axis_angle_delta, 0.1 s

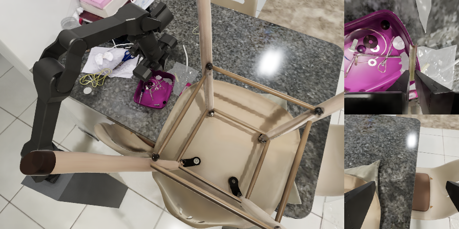R 348 -391 277, 76 2 -65, 2 -100 0, 86. L 465 205 73, 18 -19 -97, 94 -27 23, 5. Camera 21 -10 648, 43 17 -89, 36 -93 0

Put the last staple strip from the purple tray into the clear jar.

right position: 0.0 0.0 0.0; rotation: 0.52 -0.78 -0.35 0.1
left position: 0.2 3.2 3.6; rotation: 0.61 -0.36 -0.70 7.8; gripper: 0.1
